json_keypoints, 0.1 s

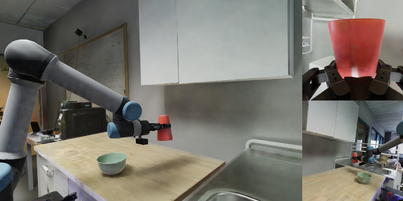R 689 -132 215, 94 -34 -3, 33 93 -16, 63. Camera -48 -690 386, 75 66 -4, 66 -75 -2
{"arm": {"points": [576.1, -90.9, 218.7, 674.9, -170.5, 221.5, 702.6, -93.7, 208.2]}}

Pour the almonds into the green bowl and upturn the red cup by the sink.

{"arm": {"points": [646.7, -205.7, 195.3, 749.4, -271.2, 192.5, 765.5, -231.7, 187.8]}}
